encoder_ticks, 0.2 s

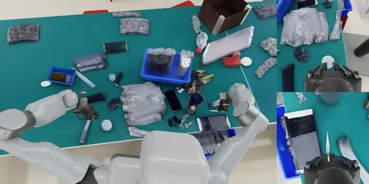R joints 39 54 -140 51 54 16 -47, 553 -492 44, 1 -1 -100, 100 8 1, 8. L joints 90 37 -25 -110 -59 1 38, 363 301 200, 7 -42 -91, -99 -17 0, 20. Camera -41 44 1384, 45 3 -89, 10 -100 2
2490,2663,456,2632,2657,2227,1512,8,3074,2467,1766,801,1380,2064,2481,20

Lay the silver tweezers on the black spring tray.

2561,2636,423,2752,2629,2193,1554,0,3074,2467,1766,801,1380,2064,2481,20
